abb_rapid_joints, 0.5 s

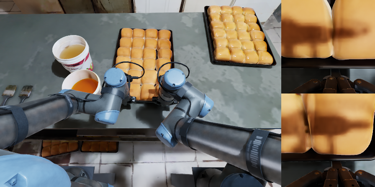R joints -41 -95 -137 -34 84 51, 380 -108 28, 12 -1 -99, -6 -100 0, 0. L joints -101 -97 -135 -30 91 -9, 389 96 25, 13 0 -99, -6 -100 0, 0. Camera 63 -1 753, 47 2 -88, 1 -100 -2
T_ROB_R: MoveAbsJ [-40.9,-94.6,-136.8,-34.2,84.4,51.3], vmax, fine, tool0;
T_ROB_R: g_MoveTo 0.3;
T_ROB_L: MoveAbsJ [-101.2,-97.0,-135.4,-30.2,91.2,-8.8], vmax, fine, tool0;
T_ROB_L: g_MoveTo 0.0;

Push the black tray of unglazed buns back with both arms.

T_ROB_R: MoveAbsJ [-44.2,-98.0,-133.2,-33.4,84.2,47.6], vmax, fine, tool0;
T_ROB_R: g_MoveTo 0.2;
T_ROB_L: MoveAbsJ [-100.5,-100.3,-131.1,-31.0,91.1,-8.1], vmax, fine, tool0;
